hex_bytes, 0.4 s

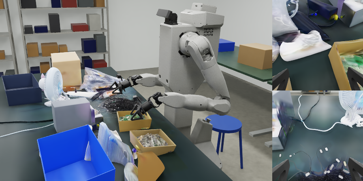R -189 733 2011, -90 31 -32, -34 -1 94, 89. L -25 763 1599, -81 58 -7, -3 8 100, 89. Camera 892, 0 34 94, 100 0 0

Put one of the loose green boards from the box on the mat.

80080080080080080003082C9C28566296869B3026
